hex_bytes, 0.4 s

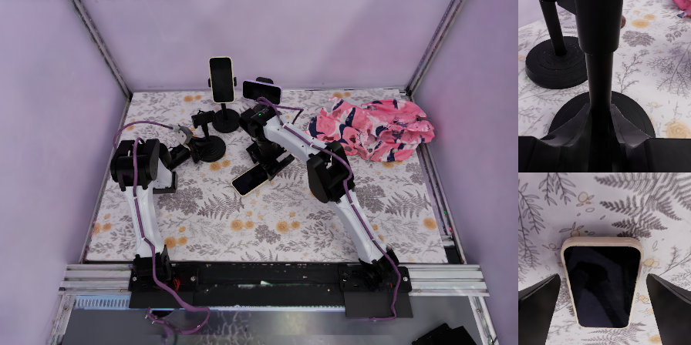R -13 923 551, 13 99 10, 61 0 -79, 86. L -211 905 653, 75 -2 66, 66 1 -75, 16. Camera 955, -3 87 50, 100 3 0

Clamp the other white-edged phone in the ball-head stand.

80180B7F9808800801000800800800800800800FFF
